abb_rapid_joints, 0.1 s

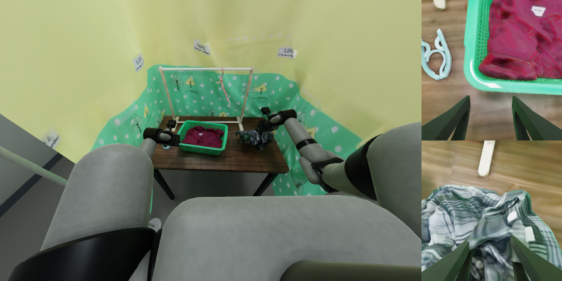R joints -22 24 -5 -85 22 58 -11, 658 -277 180, 60 12 -79, 17 -98 -1, 39. L joints -2 34 0 -113 35 63 3, 569 269 160, 61 -9 -79, -16 -99 0, 44. Torso joints 708. Base. Camera 63 58 688, 69 -1 -72, -1 -100 0
T_ROB_R: MoveAbsJ [-22.0,24.0,-5.4,-84.6,22.1,58.5,-11.2], vmax, fine, tool0;
T_ROB_R: g_MoveTo 39.3;
T_ROB_L: MoveAbsJ [-1.9,33.6,-0.4,-112.7,35.2,63.3,2.6], vmax, fine, tool0;
T_ROB_L: g_MoveTo 43.9;
Set_torso [708.3];
Set_base [0.0,0.0,0.0];

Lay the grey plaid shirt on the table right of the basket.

T_ROB_R: MoveAbsJ [-22.0,24.0,-5.5,-84.0,21.8,57.6,-11.3], vmax, fine, tool0;
T_ROB_R: g_MoveTo 0.0;
T_ROB_L: g_MoveTo 45.3;
Set_base [0.0,0.1,0.0];
